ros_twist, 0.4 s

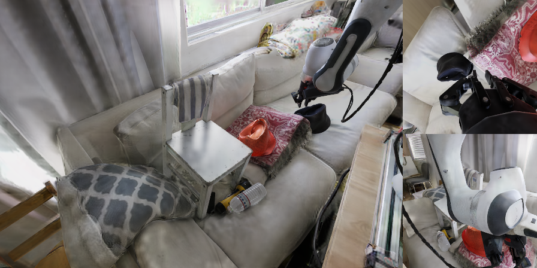R 409 -423 289, 1 -24 -97, 77 62 -15, 29. Camera 272 534 900, 48 -54 -69, -78 -62 -6

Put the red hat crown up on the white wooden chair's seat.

twist: {linear: {x: 0.041, y: 0.114, z: 0.003}, angular: {x: 0.19, y: 0.02, z: 0.37}}
gripper: {position: 0.029}
